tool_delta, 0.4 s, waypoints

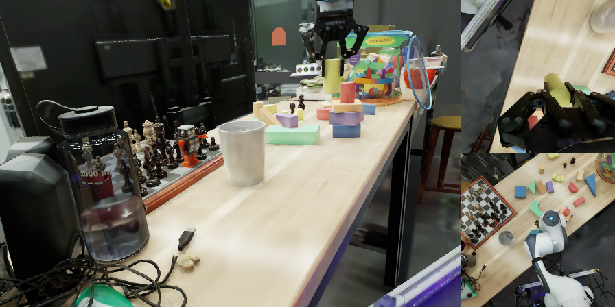R 225 61 691, -3 100 2, -96 -3 26, 35. Camera 263, -3 32 95, 99 11 0

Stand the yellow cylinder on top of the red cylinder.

R366466466503502500466
